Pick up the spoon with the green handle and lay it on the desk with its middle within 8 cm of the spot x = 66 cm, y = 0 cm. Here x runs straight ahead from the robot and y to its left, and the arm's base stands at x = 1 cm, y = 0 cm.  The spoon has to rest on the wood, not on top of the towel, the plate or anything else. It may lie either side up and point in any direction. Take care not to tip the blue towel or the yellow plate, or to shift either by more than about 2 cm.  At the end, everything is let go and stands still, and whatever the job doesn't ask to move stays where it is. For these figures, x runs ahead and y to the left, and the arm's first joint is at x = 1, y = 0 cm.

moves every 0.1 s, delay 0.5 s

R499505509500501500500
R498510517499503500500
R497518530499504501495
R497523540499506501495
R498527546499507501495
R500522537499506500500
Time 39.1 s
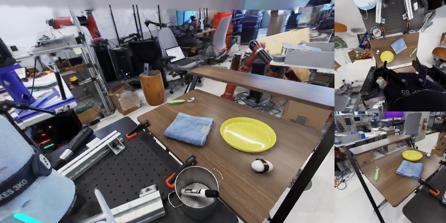C533 R510493332504598518452486587087e396422274

R500522537499506500500
R500522538500507500500
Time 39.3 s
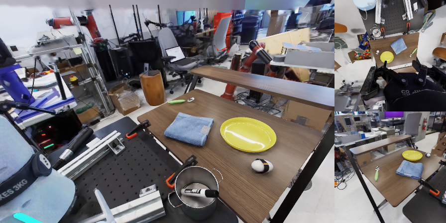C533 R509494333504598517453487587086e396421274

R499524542500507500500
R499520535500506500500
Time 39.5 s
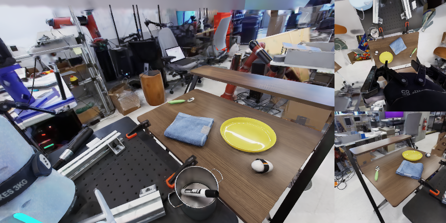C533 R508497338504599516455487588081e398421276

R499522536500506501495
R499523538500507501495
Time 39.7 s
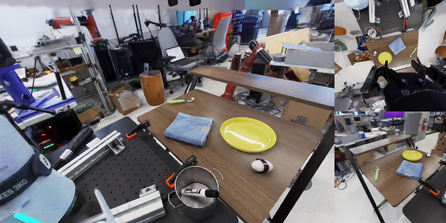C533 R508501344504599514457488590081e400420278

R499525542500508501500
R499521536500506500500
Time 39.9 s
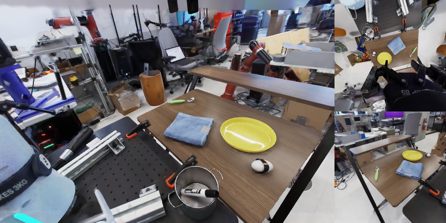C533 R508504349504599514460489591081e402419280

R500522538500506501500
R501522540500507501500
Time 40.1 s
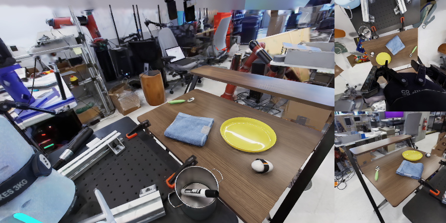C533 R507508354504599513462490592081e405419283

R501524544500508501500
R502519538500506501500
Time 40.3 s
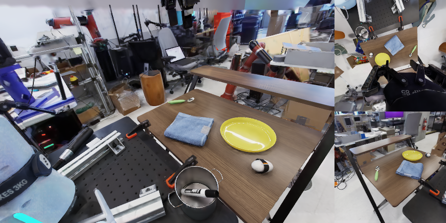C533 R506511358504599512464490593076e407418285

R502521539500506501494
R502522540500507501494
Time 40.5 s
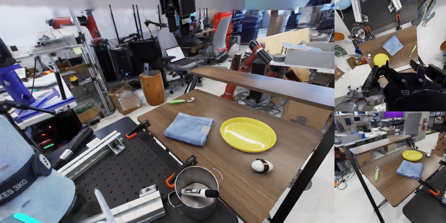C533 R506515363504599511467491594076e410418288

R502525544499507500495
R502521538499506500500
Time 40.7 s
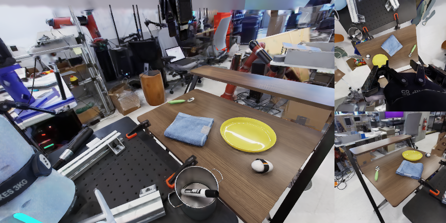C533 R505518368504599510469491595076e412417290

R503523538499506500500
R504525538498506500500
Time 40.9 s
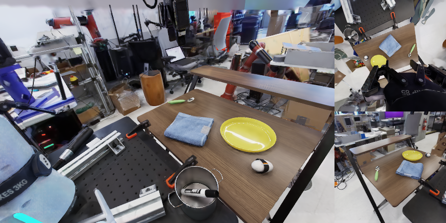C533 R504522373503599510472492596075e416417293

R505527541498507500500
R505523535498505499500
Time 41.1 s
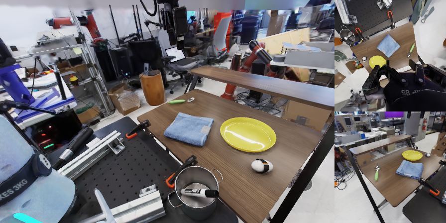C533 R504525377503600509475492596070e419417296

R505525537498505499500
R505526538498506499500
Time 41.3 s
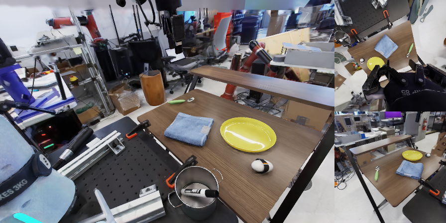C533 R503529383502600509477492597070e422418300

R504529541498507499500
R504524536499506499500
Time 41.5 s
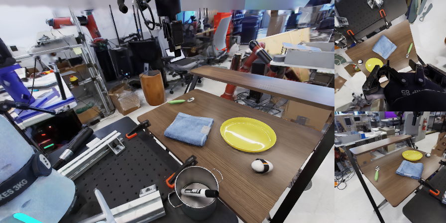C533 R502532387502600508480492598070e425419303

R504526537499506500500
R504528537499506500500
